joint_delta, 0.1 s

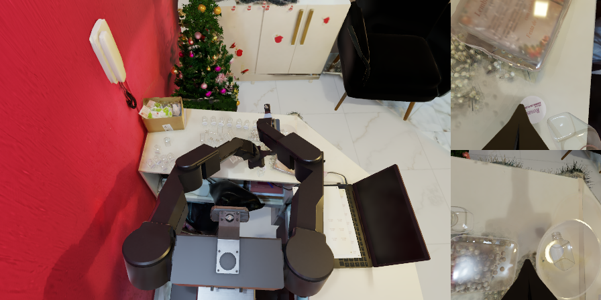R joints -72 12 102 -45 -85 -40 47, 661 -195 72, 43 -28 -86, -4 -95 30, 0. L joints 60 7 -86 33 51 -41 -33, 495 -156 15, 1 -53 -85, -100 -6 3, 0. Camera -93 6 1211, 48 1 -88, 4 -100 1

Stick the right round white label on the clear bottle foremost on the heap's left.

R500498501499501499501500 L501508497474493488519500
